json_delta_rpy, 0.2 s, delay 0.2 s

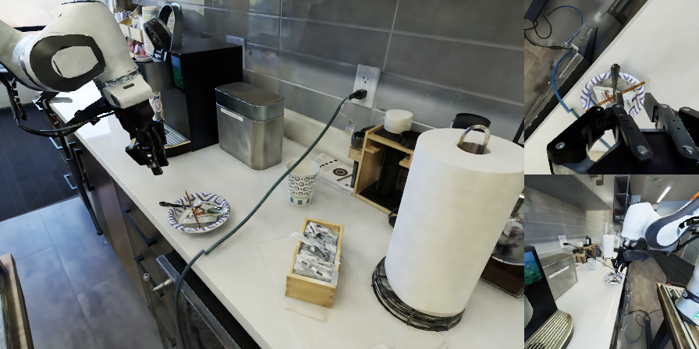R 452 61 145, 20 -12 -97, 71 70 6, 33. Camera 254 -579 520, 52 67 -53, 79 -61 1

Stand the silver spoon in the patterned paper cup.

{"arm": {"position": {"x": 1.0, "y": 0.4, "z": 0.9}, "rotation": {"roll": 0.0, "pitch": -0.2, "yaw": 0.0}}}
